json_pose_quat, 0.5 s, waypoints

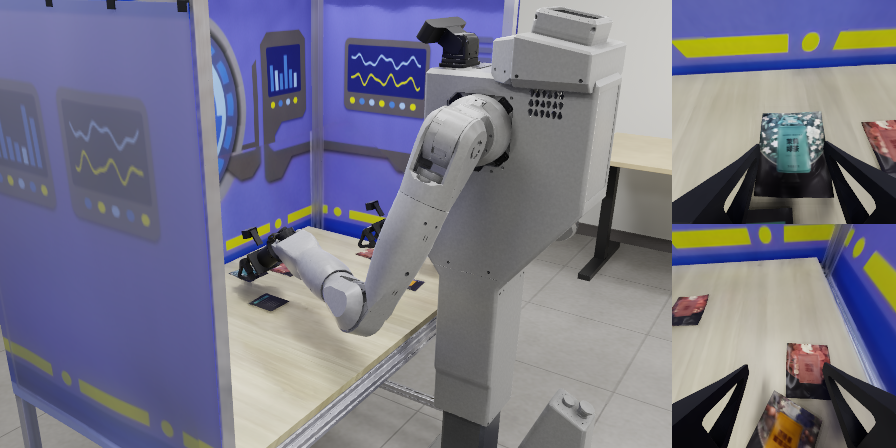R 520 -277 69, 76 -4 -64, -6 -100 -1, 89. L 681 127 63, 76 -5 -64, -4 -100 2, 75. Camera -612 1464 884, 55 -76 -34, -81 -59 0
{"right": {"position": [0.520, -0.277, 0.069], "rotation": [0.010, 0.906, -0.030, 0.421], "gripper": 0.089}, "left": {"position": [0.681, 0.127, 0.063], "rotation": [0.019, 0.906, -0.015, 0.422], "gripper": 0.075}}

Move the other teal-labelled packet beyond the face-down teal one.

{"right": {"position": [0.505, -0.310, 0.043], "rotation": [0.028, 0.906, -0.054, 0.419], "gripper": 0.090}, "left": {"position": [0.673, 0.173, 0.027], "rotation": [-0.006, 0.907, 0.010, 0.421], "gripper": 0.069}}
